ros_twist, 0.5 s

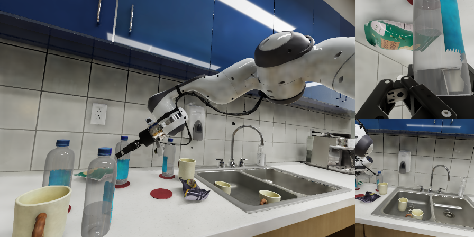R 730 401 132, 27 75 -60, -94 34 1, 67. Camera 32 441 271, 91 -40 6, -40 -91 8

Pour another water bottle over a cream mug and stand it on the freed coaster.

twist: {linear: {x: 0.000, y: 0.000, z: -0.003}, angular: {x: 0.01, y: -0.01, z: -0.01}}
gripper: {position: 0.087}
